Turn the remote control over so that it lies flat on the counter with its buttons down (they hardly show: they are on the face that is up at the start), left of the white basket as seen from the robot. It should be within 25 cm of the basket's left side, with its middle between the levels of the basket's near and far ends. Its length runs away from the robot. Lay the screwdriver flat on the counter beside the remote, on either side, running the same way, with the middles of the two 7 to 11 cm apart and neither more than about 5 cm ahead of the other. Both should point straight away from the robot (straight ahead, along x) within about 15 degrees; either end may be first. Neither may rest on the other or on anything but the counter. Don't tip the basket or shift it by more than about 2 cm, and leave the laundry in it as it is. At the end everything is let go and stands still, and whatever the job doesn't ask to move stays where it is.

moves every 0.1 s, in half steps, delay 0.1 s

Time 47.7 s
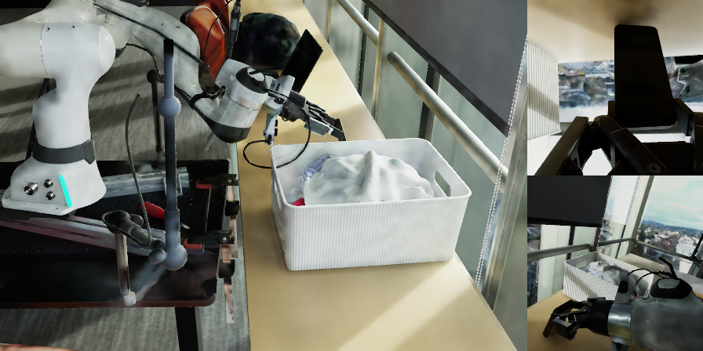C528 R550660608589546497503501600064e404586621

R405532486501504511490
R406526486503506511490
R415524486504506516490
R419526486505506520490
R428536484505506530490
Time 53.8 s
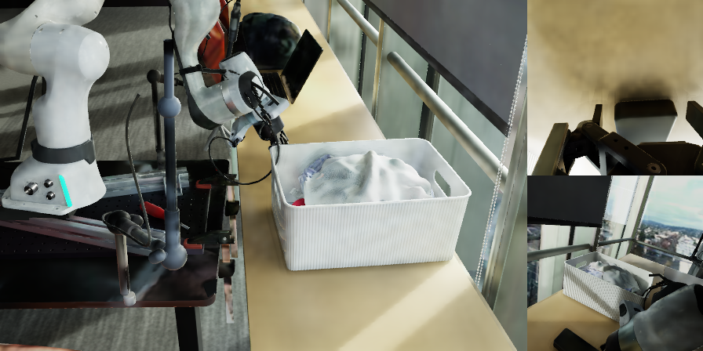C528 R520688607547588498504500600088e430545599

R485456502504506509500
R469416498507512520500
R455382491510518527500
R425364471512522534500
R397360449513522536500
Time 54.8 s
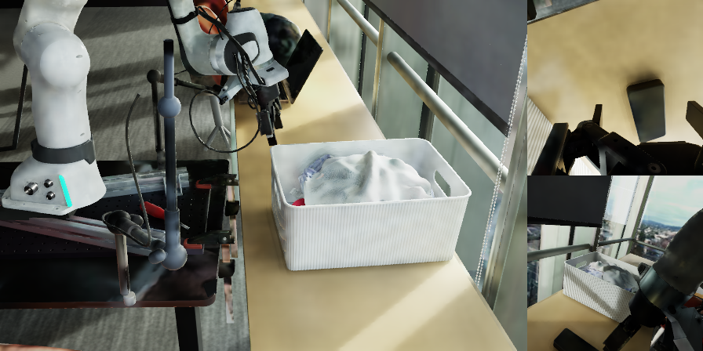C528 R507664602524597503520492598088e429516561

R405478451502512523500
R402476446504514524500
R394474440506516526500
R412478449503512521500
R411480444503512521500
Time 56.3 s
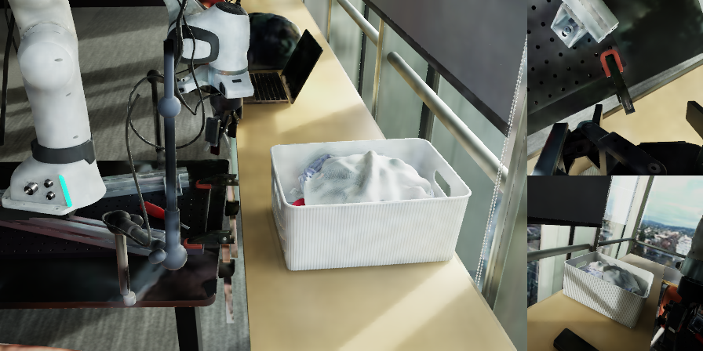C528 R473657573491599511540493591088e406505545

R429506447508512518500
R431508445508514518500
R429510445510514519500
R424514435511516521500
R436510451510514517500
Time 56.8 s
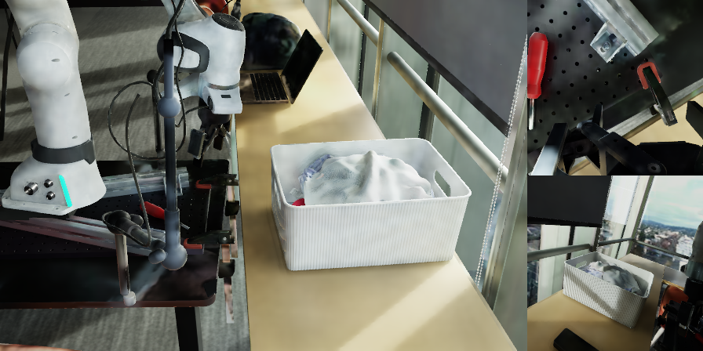C528 R465659562483598514545495589088e403504542

R436512451510514519500
R435512448510514519500
R429516439509514521500
R440514452508512518500
R437518447508512518500
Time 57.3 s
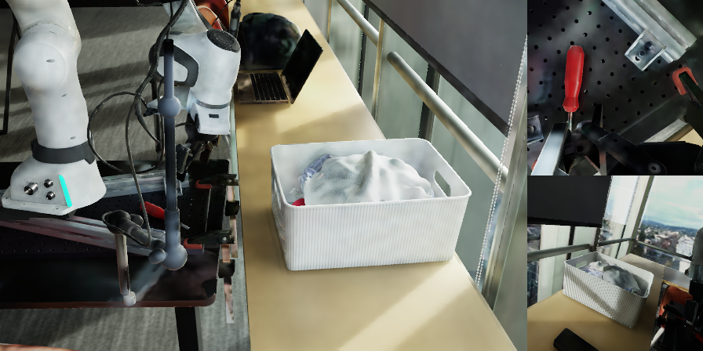C528 R456662549475595520551495586088e404505539

R439520449507512520500
R437522447505512520500
R441522450505510520500
R453516467504508517500
R459514475504506516500
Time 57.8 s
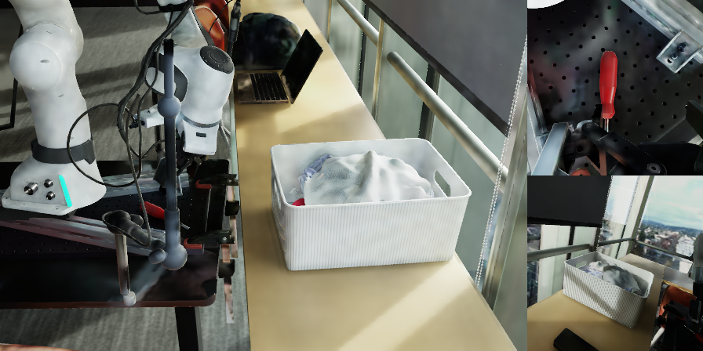C528 R448664538469592525556497583088e406505536

R464512480505506514500
R468510479503506513500
R470510480503506513500
R473508483503506513500
R473508485503506513500
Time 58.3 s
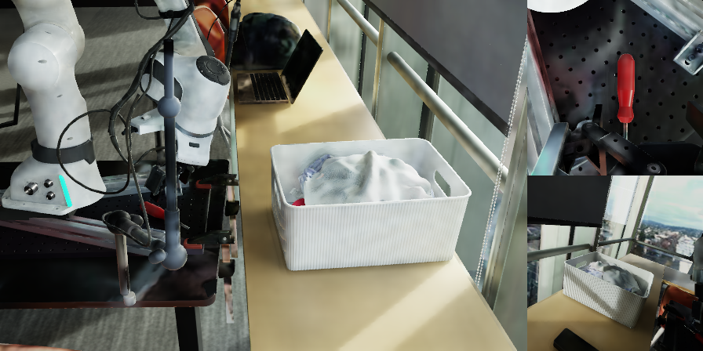C528 R445666534466590526557498582088e408505534

R475508485503506511500
R475508485503506511500
R476508488503506511500
R479506493501506511500
R482504497502504509500
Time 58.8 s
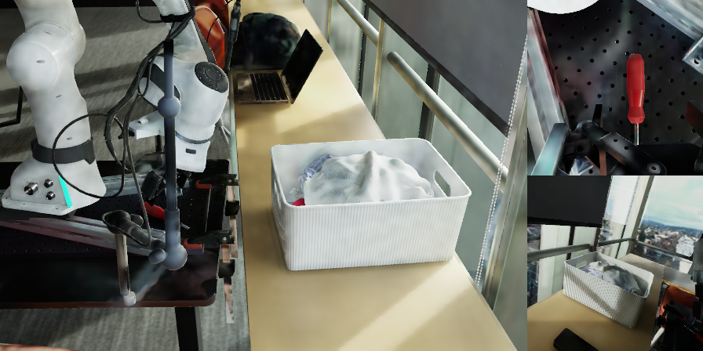C528 R443666531464589528559498581088e410506534

R485504500502504509500
R485502502502504509500
R485502502502504509500
R487502501500504506500
R493502502
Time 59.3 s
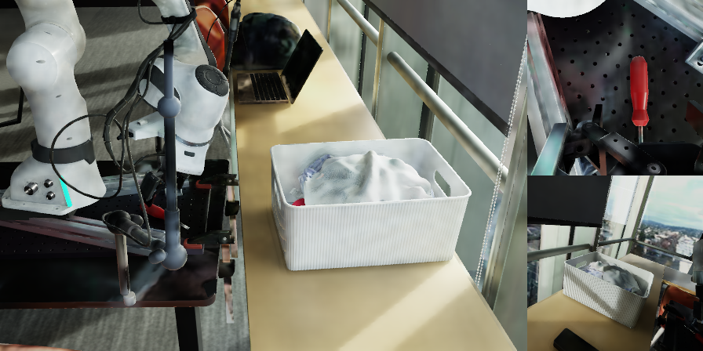C528 R441667531462588529560499580088e411506533

R497502503
R501500504
R501500504
hold
hold
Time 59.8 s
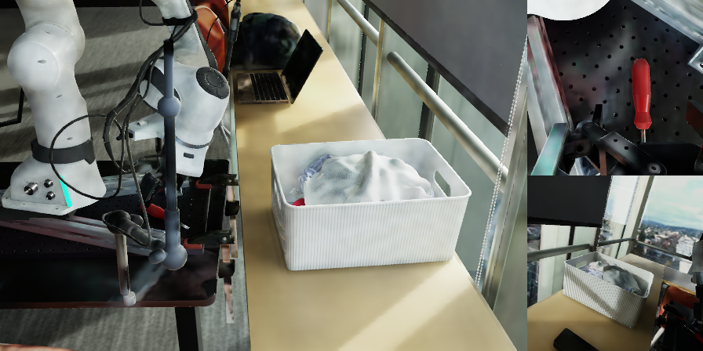C528 R441667531461587529560500580088e411506533

hold
hold
R497510512500504500467
R492520523500506500467
R485534527500506498470
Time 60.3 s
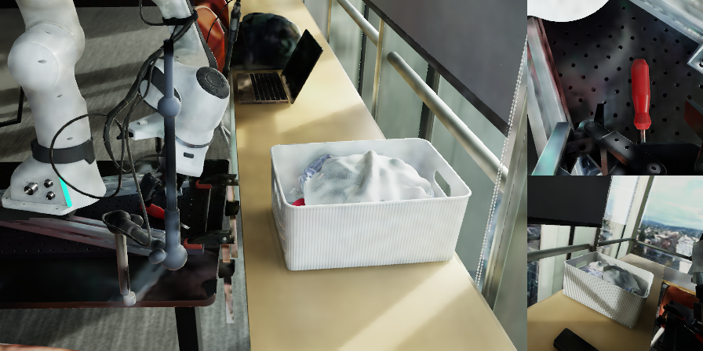C528 R441667532461587529561501579081e412507534

R480548524500502498479
R477554519499500498488
R478554513
R481550510
R484544506499496496500
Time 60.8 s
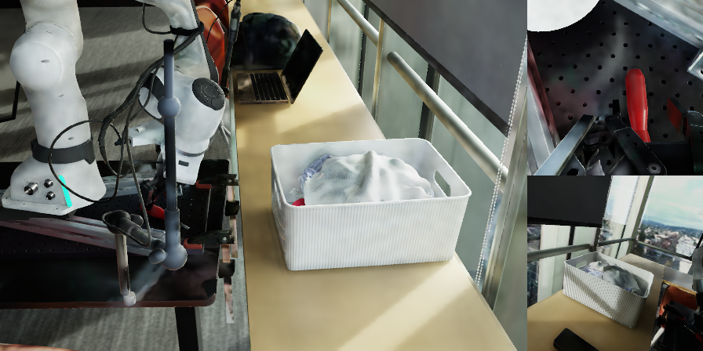C528 R438673536461586532564501577055e419509536

R487538503499496496500
R489532501498496493500
R492524498498496493500
R494518499498496493500
R497514497497496495492
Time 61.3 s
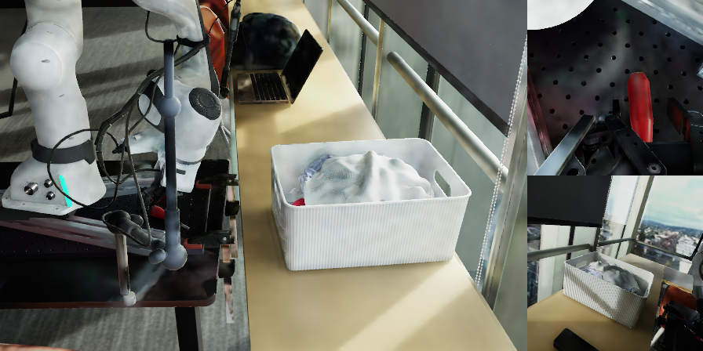C528 R436678538460586532564501577055e426511537

R497512497497496495492
R499510496500496494487
R499510496500496494493
R499510496498496493495
R499510496497498495500
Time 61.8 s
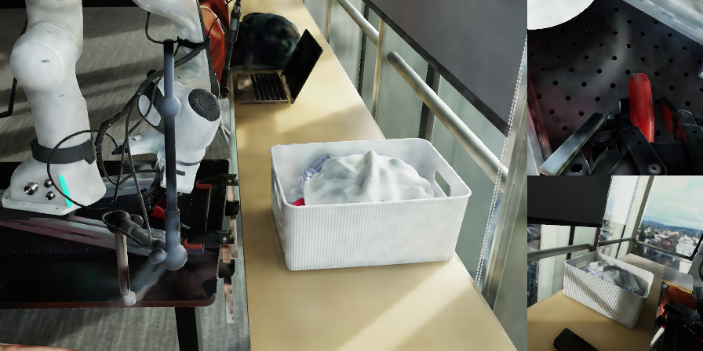C528 R435679538460586531563501578039e426512537

R497508497
R494504499
R496502499
hold
hold
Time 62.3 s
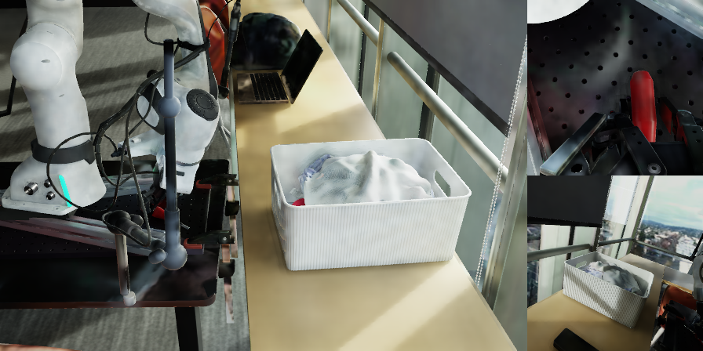C528 R435680537461587530562501578039e427512538

hold
R500498498500500498461
R502498500500500498461
R502498500500500498463
R501496502500500500473
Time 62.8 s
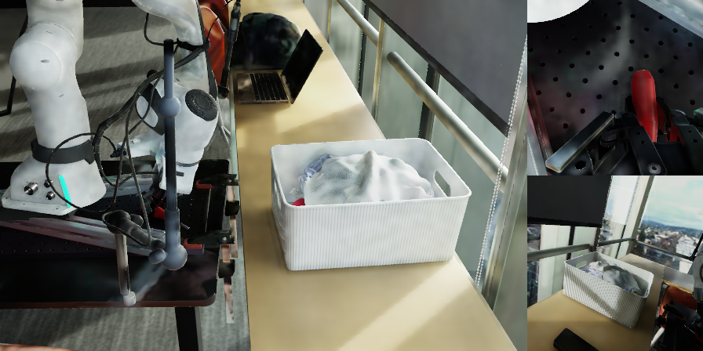C528 R435680537462587530562500578026e427512537

R501496502500500500475
R501496502500500500475
R501496502500500500475
R501496502
R501496502
R501496502
R500498500
R504478501
R510460501
R522422504
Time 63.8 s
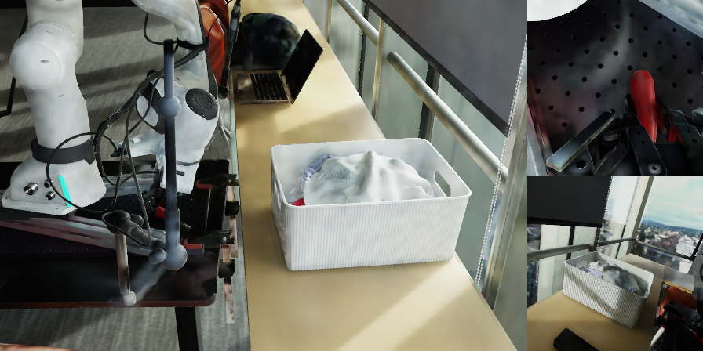C528 R436679537462588529562500579025e425511537

R531388508
R548378537504496501490
R564380566504492499490
R565414585502488499490
R560450588500484502490
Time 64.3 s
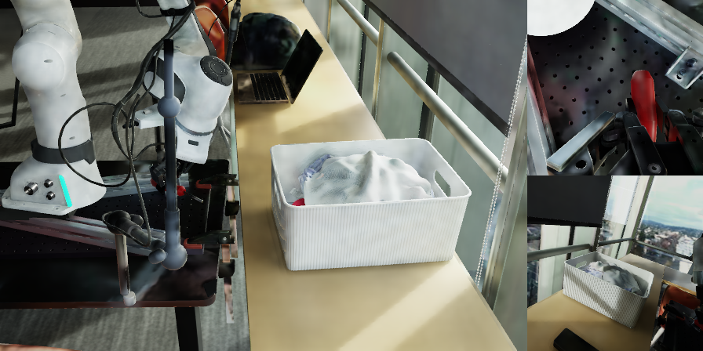C528 R444663541462588529559499581025e407505535

R551478585499484506490
R536494563500488508490
R538500561500490508490
R543504565499488510490
R551506575499488510490
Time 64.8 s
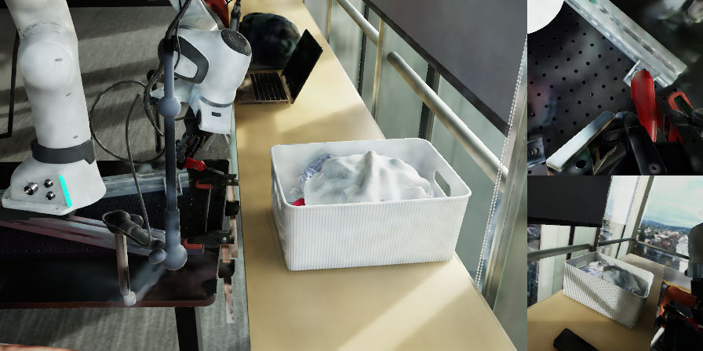C528 R452657555462589525551498586025e404505538

R540508562499490510490
R543510565499490510490
R544512569499488510490
R552510579499486510490
R541512564499490510490
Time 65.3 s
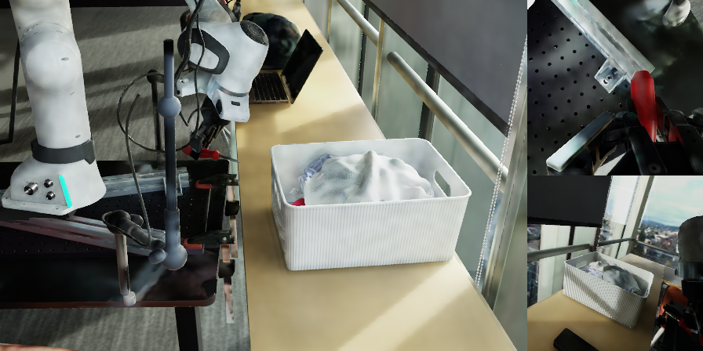C528 R460656567460589522543497590025e410506543

R545514565497490512490
R549518568497490512490
R559518577499488510490
R546520563499490510490
R550524564499490510490
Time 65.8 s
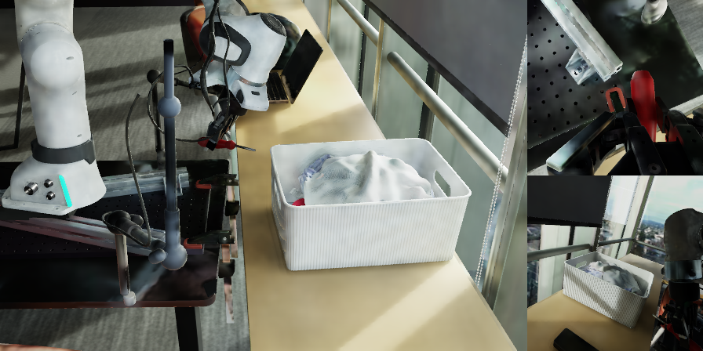C528 R468656579459589518535498594025e417509549

R553526567497490512490e581542537
R561528575498490510490e587548541
R549526558498492510490
R553530553497490512490
R557534550497488512490
